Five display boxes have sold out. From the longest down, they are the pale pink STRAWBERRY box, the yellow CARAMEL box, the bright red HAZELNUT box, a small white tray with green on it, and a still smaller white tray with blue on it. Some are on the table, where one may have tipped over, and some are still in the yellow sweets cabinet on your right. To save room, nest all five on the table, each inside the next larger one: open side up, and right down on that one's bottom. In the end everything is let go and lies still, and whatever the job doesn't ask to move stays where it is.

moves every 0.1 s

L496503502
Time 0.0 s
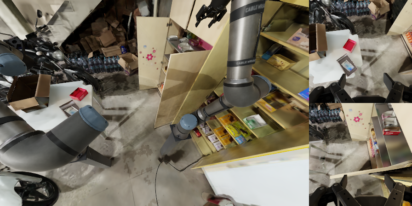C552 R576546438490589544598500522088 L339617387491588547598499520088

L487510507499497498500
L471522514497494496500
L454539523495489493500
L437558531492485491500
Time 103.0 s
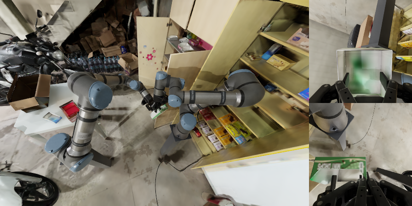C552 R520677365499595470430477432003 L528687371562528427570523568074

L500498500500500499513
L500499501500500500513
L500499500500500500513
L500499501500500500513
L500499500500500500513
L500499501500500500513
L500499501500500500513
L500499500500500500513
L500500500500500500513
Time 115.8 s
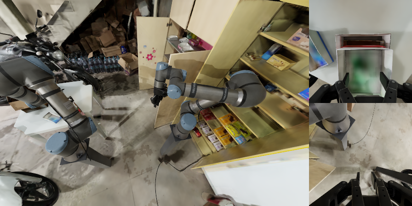C552 R520664370499595470430478432031 L292748410500600494565504576074

L501506499503500499513
L501506499504500499513
L501507498504500499513
L501507498504500499513
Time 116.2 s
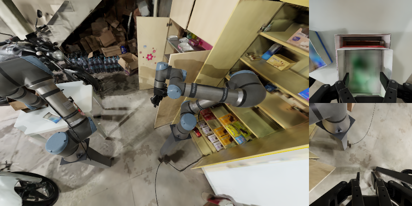C552 R520664370499595470430478432031 L292749410501600496565502576074

L502507498503500500513
L502506499503500500513
L502504499502500500513
L501503499501500500513
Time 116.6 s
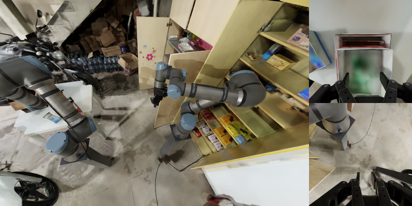C552 R520664370499595470430478432031 L292750409501600499565500576074

L501503499500500499513
L501503499500500499513
L501502500500500499513
L501502500500500500513
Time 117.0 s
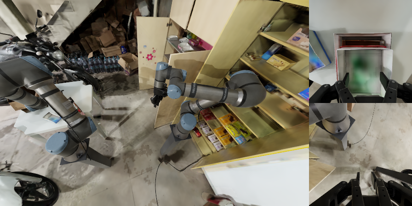C552 R520664370499595470430478432031 L292750409501600500565500576074

L501501500500500500513
L500500500500500500513
L500500500500500500513
L500500500500500500513
L500505499500500500513
L500510499500500500513
L500514498500500500513
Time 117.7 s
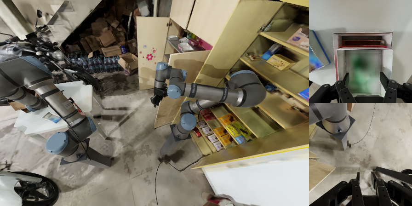C552 R520664370499595470430478432031 L292751409501600500565500576074

L500517497500500500513
L500519498500500500513
L500520498500500500513
L500520499500500500513
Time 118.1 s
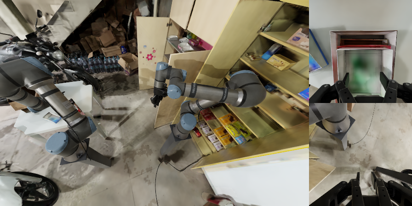C552 R520664370499595470430478432031 L293756409501600500565500576074

L500519499500500500513
L499517499500500500513
L499515500500500500513
L499510500500500500477
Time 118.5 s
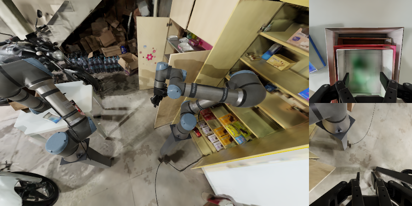C552 R520664370499595470430478432031 L293760408501600499565500576074

L499506501500500500477
L499503501500500500477
hold
hold
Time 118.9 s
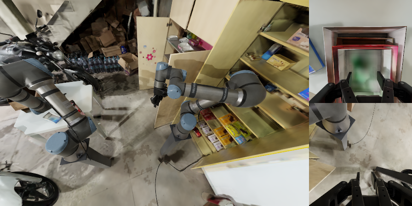C552 R520664370499595470430478432031 L293761408502600499565500576057

L499500501500500501490
hold
hold
hold
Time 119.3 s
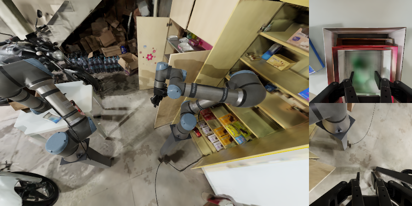C552 R520664370499595470430478432031 L292761409501600499565500576052

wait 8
L500494499
L500489500
L500483500
L499478501
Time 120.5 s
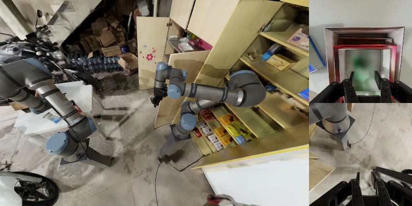C552 R520664370499595470430478432031 L293760408501600499565500576052

L499476500
L499476500
L499475500
L498475501
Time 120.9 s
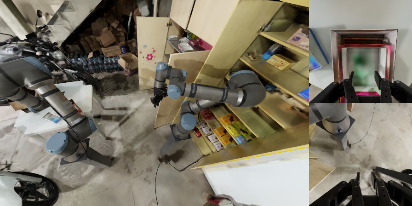C552 R520664370499595470430478432031 L293754408501600499565500576052

L498475501
L499475501
L499481501
L499486501
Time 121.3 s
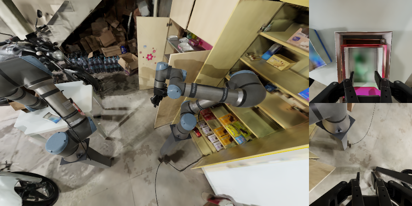C552 R520664370499595470430478432031 L293749408501600499565500576052

L499491501
L499495501
L499497501
L499498501
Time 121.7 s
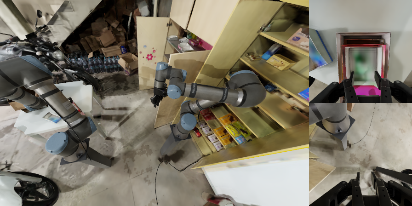C552 R520664370499595470430478432031 L293748408501600499565500576052

hold
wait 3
L487501494500496500500
L456503479500488500500
L419507456500477500500
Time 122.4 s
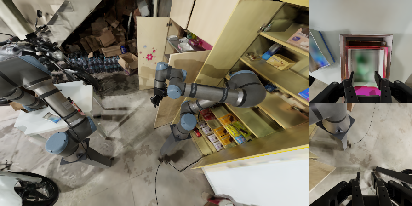C552 R520664370499595470430478432031 L288747407500600500562500578052

L389511432500468500500
L405510440500473500500
L404511431500471500500
L423510439500476500500
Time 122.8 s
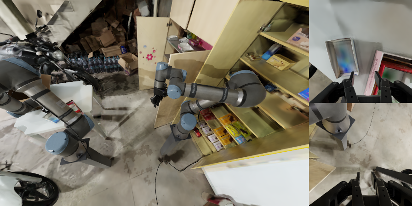C552 R520664370499595470430478432031 L264749393500600500542500591052

L445508454500483500500
L466506469500489500500
L483504483500494500500
L492503491500497500500
